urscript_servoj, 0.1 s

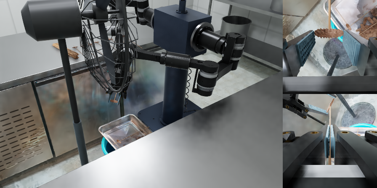R joints -9 29 -120 82 33 51, 418 -31 741, 40 68 -61, 30 -73 -61, 1. L joints -4 74 -66 87 -74 -104, 515 64 692, 20 -24 -95, -77 56 -30, 45. Camera 1024 1099 1522, -46 -69 -56, -83 56 0
servoj([-0.1613, 0.5025, -2.0974, 1.4306, 0.5747, 0.8843]) # right
rq_move(251) # right
servoj([-0.0766, 1.3001, -1.1569, 1.5167, -1.2992, -1.8133]) # left
rq_move(119) # left

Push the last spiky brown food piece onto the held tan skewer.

rq_move(255) # right
servoj([-0.0840, 1.3016, -1.1736, 1.5140, -1.3005, -1.8278]) # left
